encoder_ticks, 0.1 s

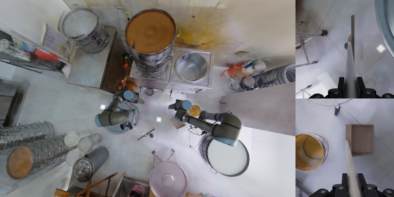R joints -196 -128 -143 0 91 31, -226 -651 -44, -1 0 -100, -67 74 0, 19. L joints 110 -126 -149 34 100 68, -435 291 53, -40 -29 -87, 62 61 -49, 22. Camera -115 -9 1318, 11 11 -99, 18 -98 -9
-187,588,422,2054,3087,2402,19,3298,619,351,2432,3182,2823,22

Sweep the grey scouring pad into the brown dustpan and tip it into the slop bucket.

-187,588,422,2054,3087,2402,0,3302,612,349,2453,3178,2845,0
